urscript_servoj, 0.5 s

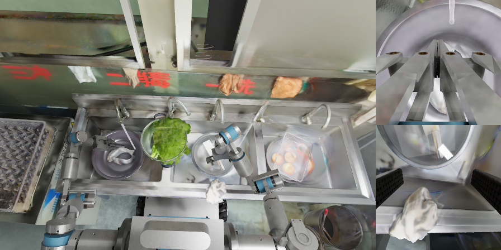R joints 148 -87 -122 -82 27 135 25, 396 -219 70, 0 -18 -98, 17 -97 17, 92. L joints -108 -72 90 -73 -48 81 78, 527 409 -90, 22 -50 -84, -95 -32 -5, 0. Camera 70 -18 1277, 42 0 -91, 3 -100 2
servoj([2.5814, -1.5228, -2.1346, -1.4379, 0.4634, 2.3562, 0.4366]) # right
rq_move(5) # right
servoj([-1.8768, -1.2588, 1.5794, -1.2823, -0.8439, 1.4185, 1.3675]) # left
rq_move(255) # left

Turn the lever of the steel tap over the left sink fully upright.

rq_move(0) # right
servoj([-1.7915, -1.4012, 1.2091, -1.5272, -0.9465, 1.2540, 1.0813]) # left
